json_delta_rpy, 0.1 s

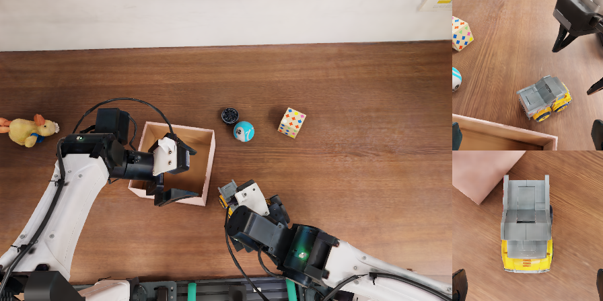R 177 -28 104, 49 26 -83, 48 -88 1, 89. L 254 95 184, 1 -85 -53, -100 -4 3, 93. Camera 67 27 788, 37 -1 -93, -4 -100 0

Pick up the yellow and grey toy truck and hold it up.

{"right": {"grip": 0.95}, "left": {"rotation": {"roll": 0.1, "pitch": 0.1, "yaw": -0.1}}}
